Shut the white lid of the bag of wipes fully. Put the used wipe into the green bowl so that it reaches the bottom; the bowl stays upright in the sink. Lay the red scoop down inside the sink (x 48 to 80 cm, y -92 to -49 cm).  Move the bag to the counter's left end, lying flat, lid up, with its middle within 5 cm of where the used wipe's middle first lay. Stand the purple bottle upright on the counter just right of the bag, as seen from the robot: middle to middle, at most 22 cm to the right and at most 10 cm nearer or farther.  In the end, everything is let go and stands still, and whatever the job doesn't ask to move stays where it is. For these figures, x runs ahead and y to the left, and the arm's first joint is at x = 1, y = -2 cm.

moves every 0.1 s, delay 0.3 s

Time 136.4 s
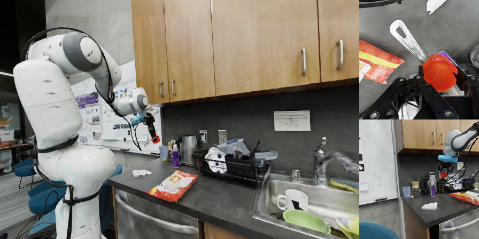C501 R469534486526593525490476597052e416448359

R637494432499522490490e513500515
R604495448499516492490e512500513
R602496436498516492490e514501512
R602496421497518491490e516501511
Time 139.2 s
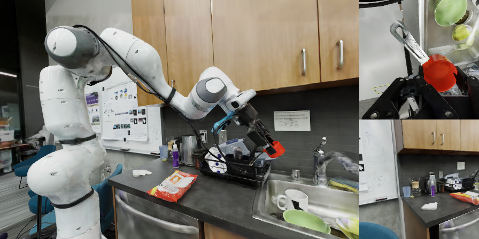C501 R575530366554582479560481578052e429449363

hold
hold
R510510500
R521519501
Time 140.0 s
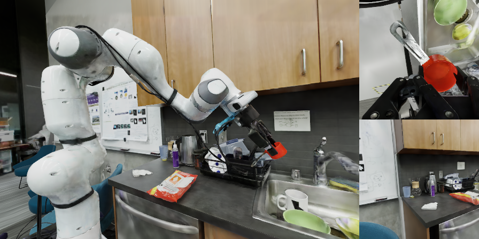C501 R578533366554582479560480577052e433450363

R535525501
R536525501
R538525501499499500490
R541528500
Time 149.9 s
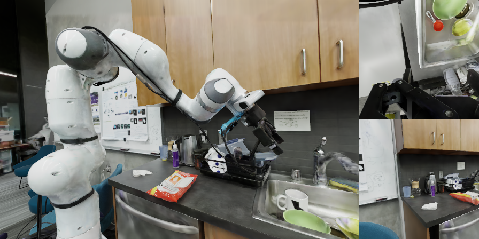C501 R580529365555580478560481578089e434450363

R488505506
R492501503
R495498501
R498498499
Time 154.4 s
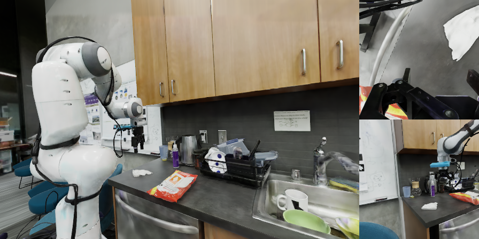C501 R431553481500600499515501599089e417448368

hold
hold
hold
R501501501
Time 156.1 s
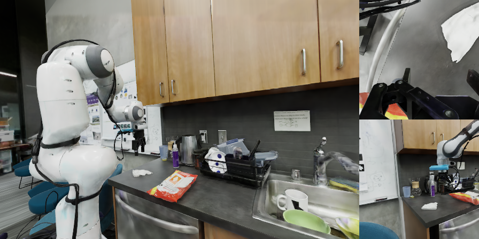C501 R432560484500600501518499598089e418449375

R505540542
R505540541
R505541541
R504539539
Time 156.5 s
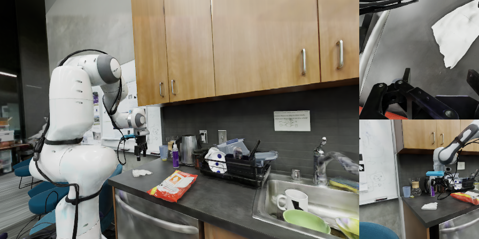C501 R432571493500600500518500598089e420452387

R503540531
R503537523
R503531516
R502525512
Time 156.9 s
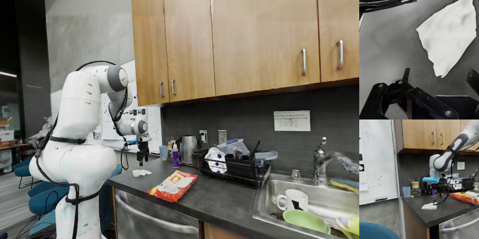C501 R433582501500600500518500598089e421457398

R502520511
R502514510
R502513509
R502512508
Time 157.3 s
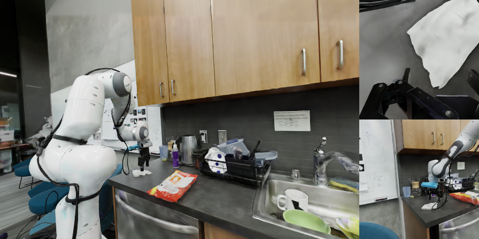C501 R433590503499600500518500598089e422460405

R502512508
R502511508
R502510508
R502509508
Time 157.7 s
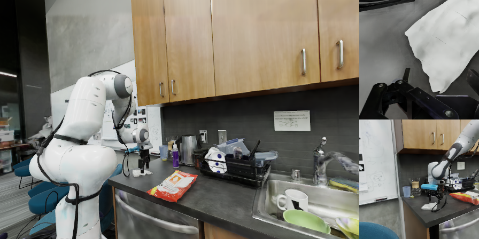C501 R433594504499600500518500598089e422462407

R502508508
R502507508
R502507507
R502507507
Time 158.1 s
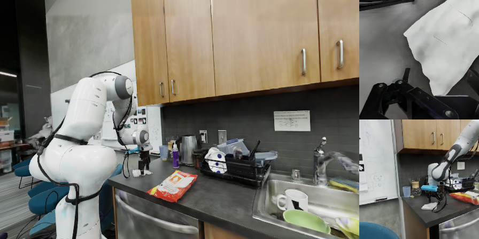C501 R433596504499600500518500598089e422462408

R502506507
R502505507
R502504507
R503503507
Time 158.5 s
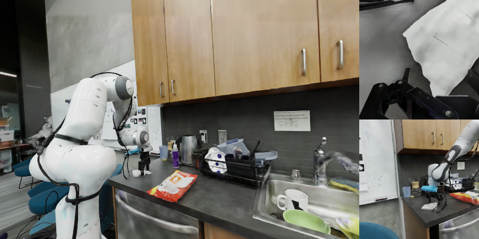C501 R433597504499600500518500598089e423463409

R502502507
R502502505
R501501503
hold
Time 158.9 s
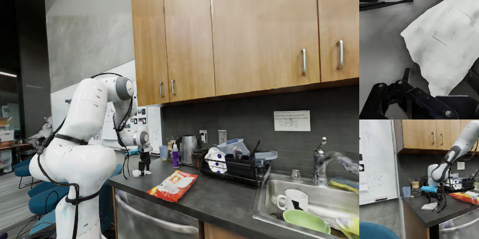C501 R433598505500600500518500598089e423463410

hold
hold
hold
hold
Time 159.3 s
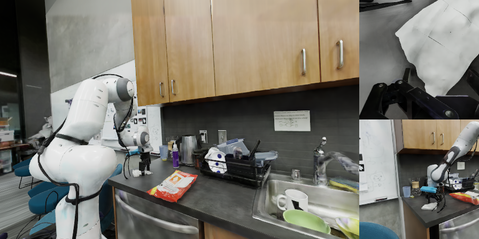C501 R434599506500600500518500598089e423464410

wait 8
R500498499
R500497499
R500496499
R500495499
R500494499499500500491
R500494498499500500491
R500494498499500500486
R500493497499500500494
R500493497499500500487
R500494497499500500492
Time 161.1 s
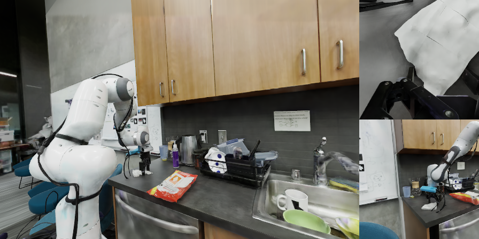C501 R434598506500600501518499598079e423464410

R500494496499500500482
R499495496498500500486
R498498495498500500478
R498500494498500501484
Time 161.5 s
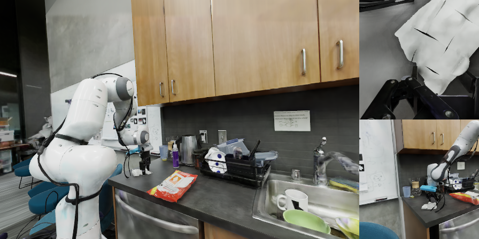C501 R434596507501600501518499598067e423463409

R497505494498500501474
R497507493497500501479
R497507494497500501472
R497507493497500501481
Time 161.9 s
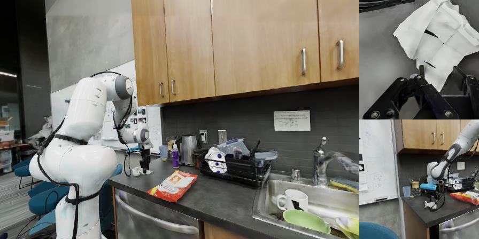C501 R434593507501600502518498598040e422462408

R497507495498500501484
R498505498499500501492
R498504498
R498502499
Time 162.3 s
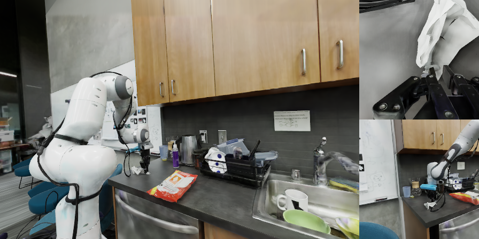C501 R434594506501600500518500598013e422462408

R498502499
R498501500
R498501500
R498501500
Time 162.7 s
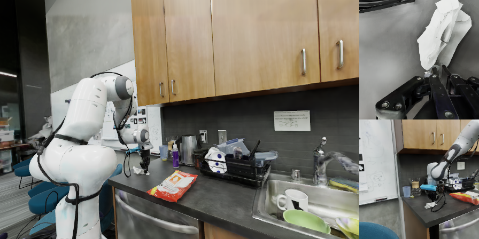C501 R434595506501600500518500598013e423463408

R498501500
R498501500500500500487
R498501500500500500487
R498501500500500500488
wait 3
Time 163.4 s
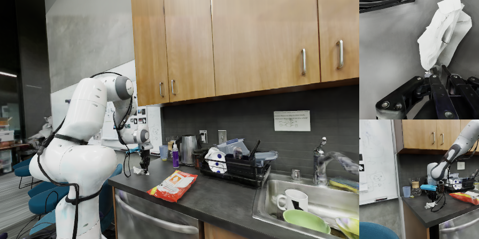C501 R434595505500600500518500598013e422462408

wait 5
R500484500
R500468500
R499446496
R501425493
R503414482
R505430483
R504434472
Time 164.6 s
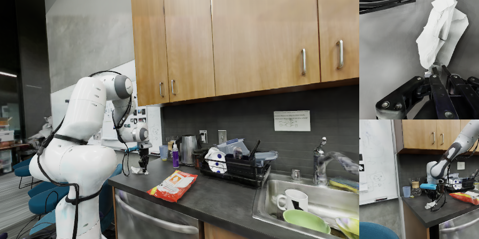C501 R432588504500600497517503599012e422460404

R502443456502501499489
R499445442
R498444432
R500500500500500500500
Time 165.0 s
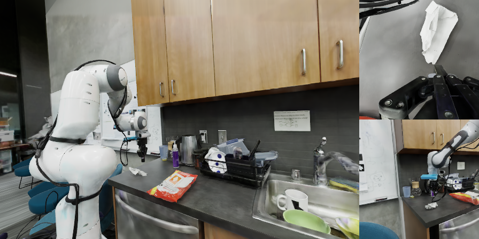C501 R431571498500600497517503599000e420454391

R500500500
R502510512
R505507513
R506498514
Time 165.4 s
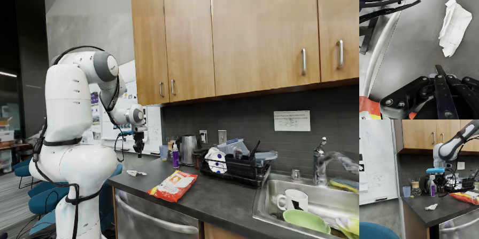C501 R429563487500600497517503599000e419450380

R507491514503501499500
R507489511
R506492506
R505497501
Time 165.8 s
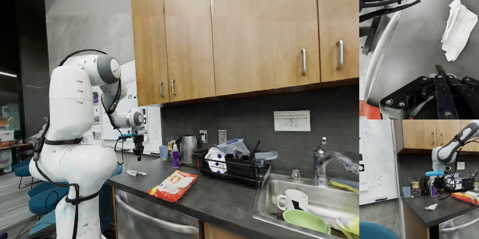C501 R429567489500600495516505599000e419451383

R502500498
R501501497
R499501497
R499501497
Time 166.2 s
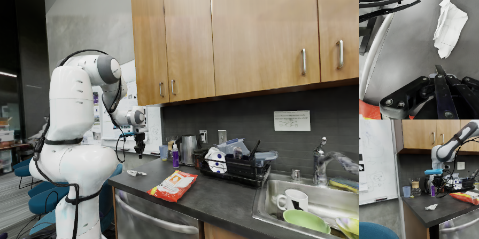C501 R430564491500600497517503598000e419451384

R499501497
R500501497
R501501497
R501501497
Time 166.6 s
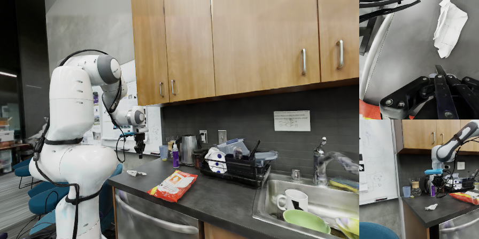C501 R430564491500600497517503598000e419451384

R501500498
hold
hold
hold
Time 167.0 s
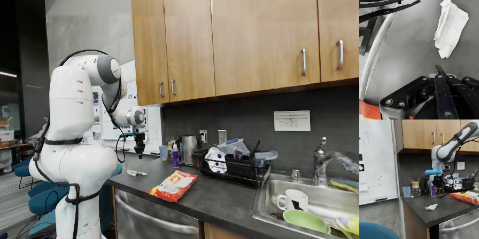C501 R430565491500600497517503598000e419451384

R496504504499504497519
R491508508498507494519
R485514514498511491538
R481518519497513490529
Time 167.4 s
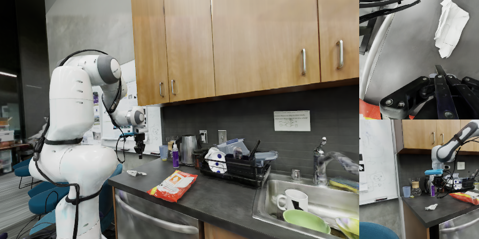C501 R430565491501600496518503598003e419451384

R480520524497514489540
R480521527497515489534
R482524527497514489540
R484527527496514489536
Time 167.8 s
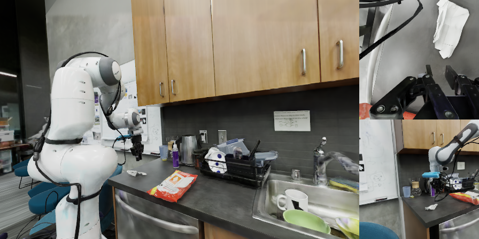C501 R427568492510599494529503596034e418452387

R489533522497511492533
R493538518497508495524
R499540513498505497515
R502538510499503499507
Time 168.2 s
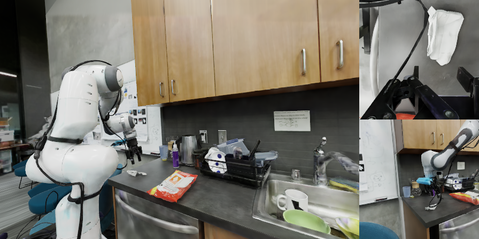C501 R421576497522597489543500590074e416456398

R502529510
R502524510
R502520510
R501514510
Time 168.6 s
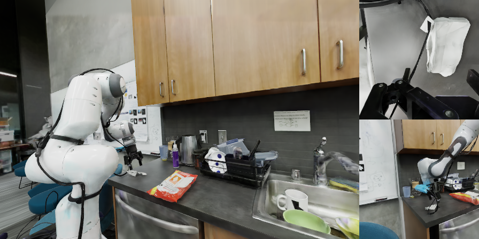C501 R421586497524596486547501588089e415460405

R501514509
R500513509
R500514508
R500512508
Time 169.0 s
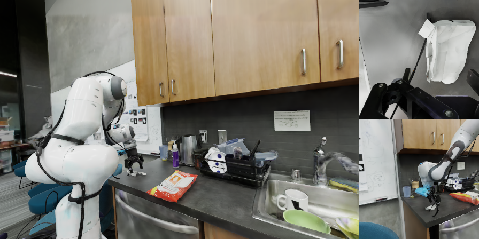C501 R422592498524596485548501588089e415462408

R500511508
R501510508
R501509507
R500509507
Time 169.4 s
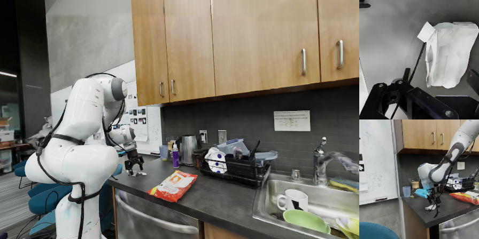C501 R422594498524596485548501588089e415463409

R500509507
R500509507
R500508507
R500506507
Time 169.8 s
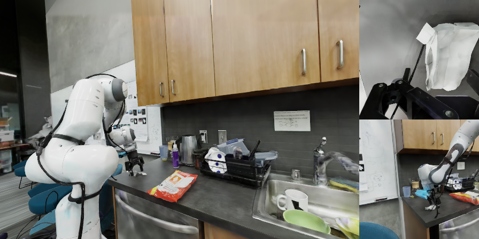C501 R422596498524596485548501588089e415464410

R500505507
R500504507
R500504506
R500503504
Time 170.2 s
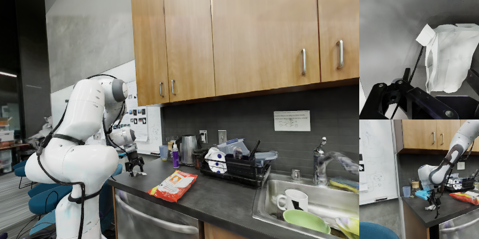C501 R422597498524596485548501588089e415464411

R501501503
R500500503
R500499502
hold
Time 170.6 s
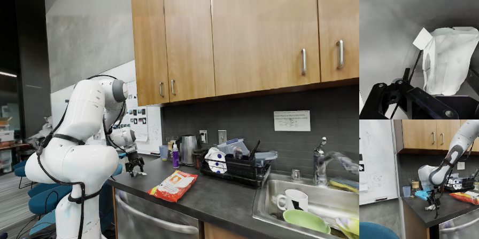C501 R422598499524596487548500588089e415464411

hold
R498500499
R498500499
hold
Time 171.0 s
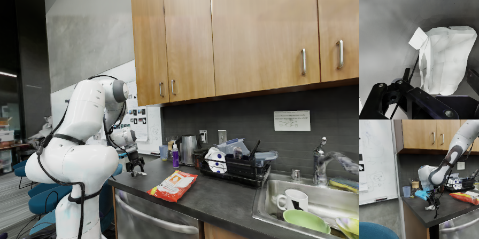C501 R422598500524596487548500588089e415465412

hold
hold
hold
hold
hold
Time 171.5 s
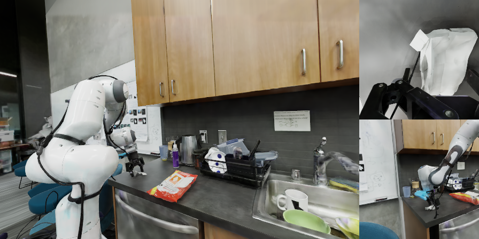C501 R422598500523596487548500588089e415465412

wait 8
R500499499
R500498500
R499497500
R499496501500500500491
R499495501500500500491
R499494501500500500486
R499493500500500500494
R498493500500500500487
R498493499500500500493
R498493499501500500482
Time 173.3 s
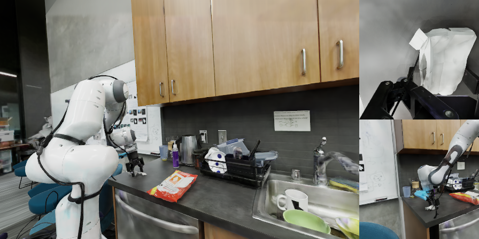C501 R422597500524596486547501588076e415465412

R498492499501500500487
R499492499501500500478
R499492499500500500485
R499493498500500500473
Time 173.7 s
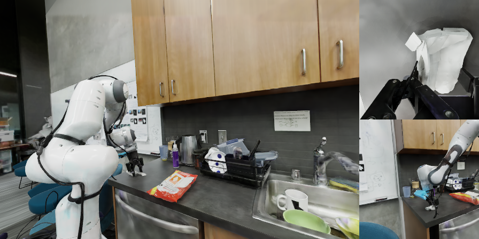C501 R421596500524596486547501588062e415465412

R498494497500500501476
R498495498501500501461
R498498497501500501464
R498504496500501501468
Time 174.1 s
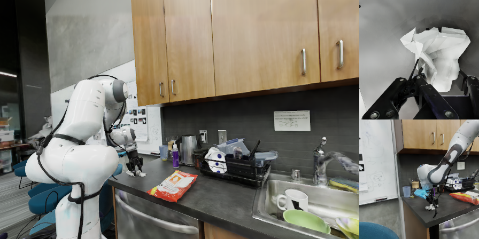C501 R422595501524596487547501588049e415464411

R498509494499501501474
R498514493499501501483
R498515493499501501488
R498515493499501501488
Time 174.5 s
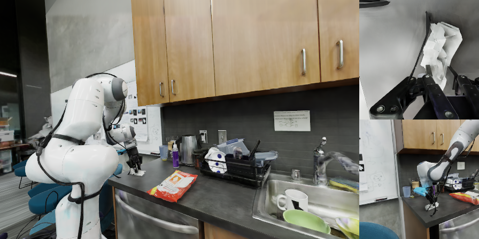C501 R421590502524596488547499589025e415463409

R498515493499501501488
R498515493
R498515493
R498515493
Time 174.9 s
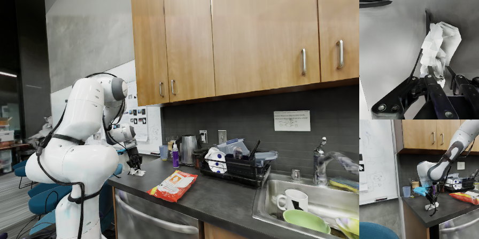C501 R421590502524596488547499589025e415463409

R498515493
R498515493
R498515493
R498515493
R498515493
R498515493
R498515493
R498515493
R498515493
R498515493
R498515493
R498515493
R499515493
R499515493
R498515493
R499515493
R499515493
R498515493
R499515493
R499515493
R498515493
R499515493
R499515493
R499515493
R499515493
R498513493
R498511493
R498508493
R498506493
R499504493
R499501493
R499502493
R498502493
R498502493
R498502493
R498502493
R498502493
R498502493
R499502493
R499502493
R499503494
R499503494
R500503495
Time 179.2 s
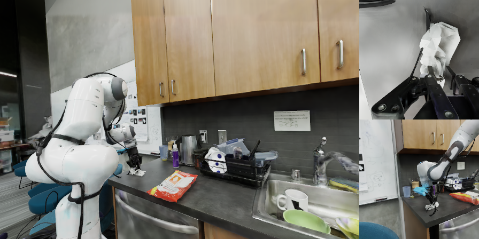C501 R421590501524596488547499588024e415462409

R500503496
R500503497
R500503498
R500502499
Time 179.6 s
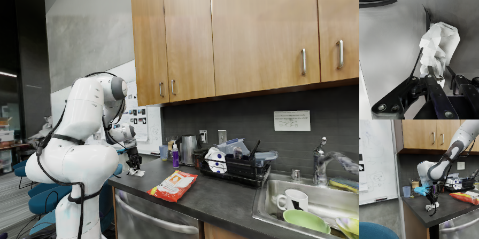C501 R421590500523596487547500588024e415462408

R500502499
R500502499
R500502499
R500502499
R500502500
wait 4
R499491500
R498480501
R496461503
R493443507
R492431512
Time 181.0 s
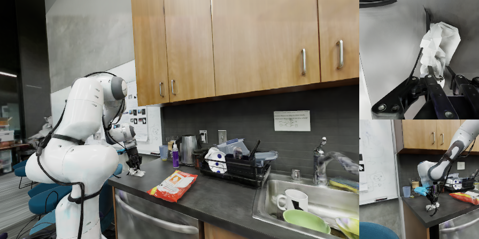C501 R421590499523596486548501588024e415461407

R492426516503499499490
R494444516503499499490
R497465515
R499481515
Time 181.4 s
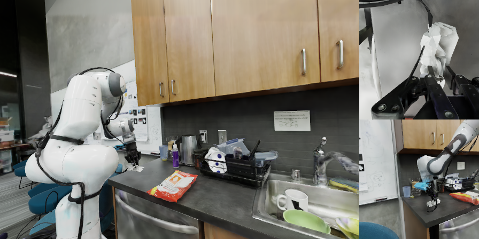C501 R419576498522596485548503588024e415458402

R501489515
R501490515
R500490515
R501491514
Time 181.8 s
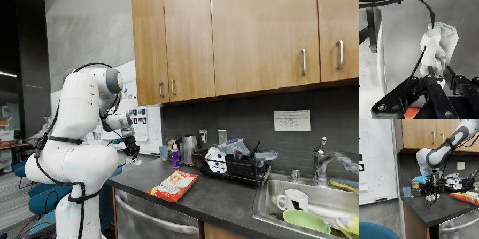C501 R418570498522596485547503588024e415456398

R501494511
R501498508
R501501504
R501502502
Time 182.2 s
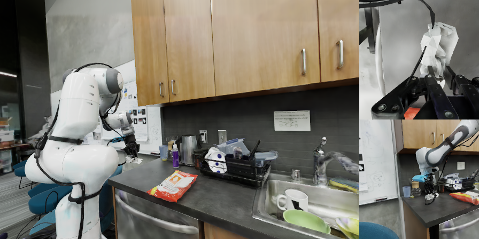C501 R418567501522597487547501588024e415457399

R502501500
R502500500
R502499499
R501499499
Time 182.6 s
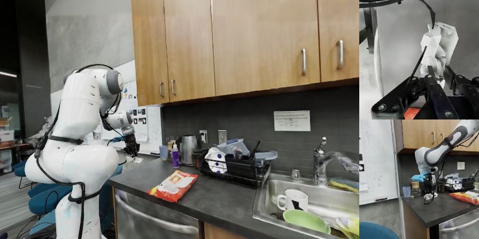C501 R418567502523597487547501588024e414457400

R501499499
hold
hold
hold
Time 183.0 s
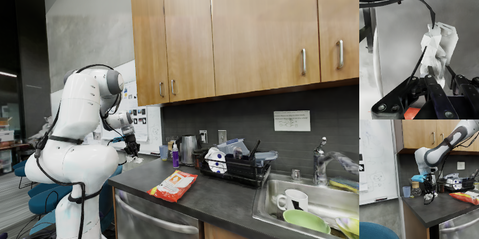C501 R418567502523596487547501588024e415457400

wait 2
R504499499e501499499
R515498497500503502490e505499498
R532498495499507504490e510498497
R552497491499511506490e517497494
R569496486499514510490e523496492
R583495479500517513490e528495488
R594493471502519515490e531495483
R602492462504521517490e532494479
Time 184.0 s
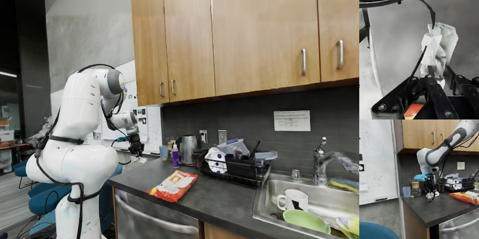C501 R431567500520597484555502584024e419457399

R606491451506523517490e532493474
R608490440508525517490e530493469
R608489429511526517490e528492465
R605488419513527516490e524492462
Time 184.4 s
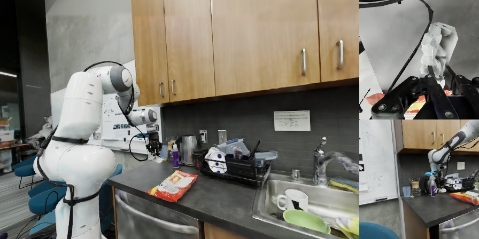C501 R465565491504598483571509569024e428456395

R601486410516527514490e519492460
R595484403518528511490e514492458
R587483397519528509490e508492458
R578482393520528506490e503492459
